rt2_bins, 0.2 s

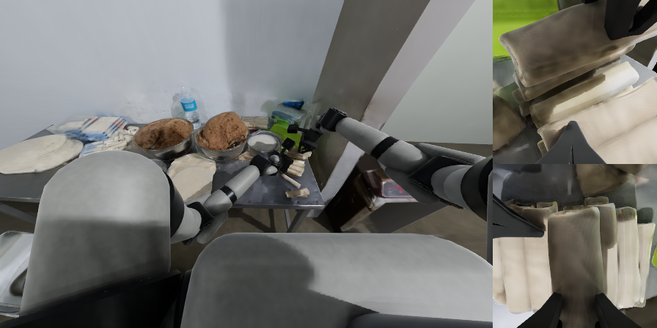R 593 -195 104, 11 24 -96, 92 -39 1, 18. L 574 -141 60, 56 -66 -49, -76 -65 0, 0. Base. Camera 63 61 565, 69 0 -72, 0 -100 0

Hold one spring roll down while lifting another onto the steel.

0 127 128 129 128 129 128 208 128 128 128 128 128 128 255 128 128 128
